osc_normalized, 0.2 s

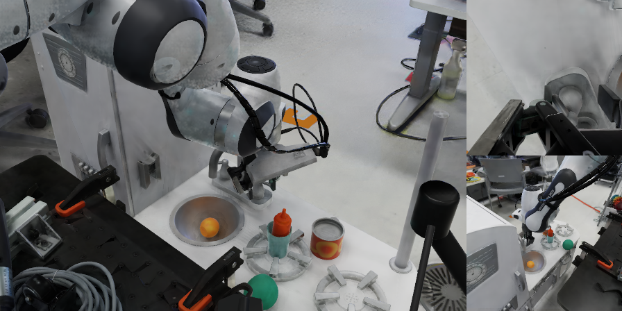R 700 125 50, 16 7 -98, -92 38 -12, 52. Camera 20 -437 809, 58 55 -60, 69 -72 0

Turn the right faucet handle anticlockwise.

[0.001, 0.003, 0.002, 0.003, 0.003, 0.001, -0.18]
